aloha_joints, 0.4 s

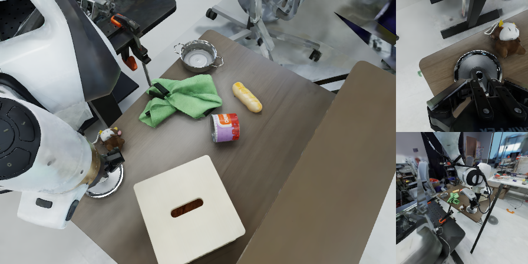R joints -14 48 -2 -104 2 139 0, 550 -151 24, -22 7 -97, 29 96 1, 17. Camera 811 -126 554, -30 33 -90, 73 68 1
[-0.250, 0.836, -0.028, -1.806, 0.034, 2.430, 0.001, 0.19]

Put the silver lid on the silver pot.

[-0.190, 0.599, -0.022, -1.952, 0.023, 2.347, 0.066, 0.00]
